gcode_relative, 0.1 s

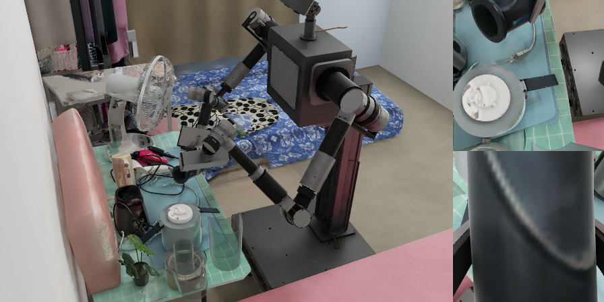R 481 47 216, 44 49 -75, 65 -75 -12, 53. L 492 218 351, -9 -66 -74, -99 12 0, 81. Camera 881 1532 1353, -28 -78 -56, -94 34 0

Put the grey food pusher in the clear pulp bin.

T1 G91 G1 X-1.3 Y10.8 Z4.0 A3.2 B-2.8 C5.1 S40.4
T2 G91 G1 X0.0 Y0.0 Z0.0 A0.0 B0.0 C0.0 S82.0
